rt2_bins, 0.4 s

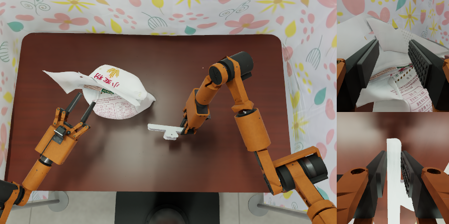R 361 -47 91, -22 19 -96, -97 -9 21, 18. L 411 249 222, 85 -51 15, -50 -86 -11, 39. Camera 180 2 1048, 24 1 -97, 2 -100 0

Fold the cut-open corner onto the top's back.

0 124 131 130 132 137 112 213 128 128 128 128 128 128 115
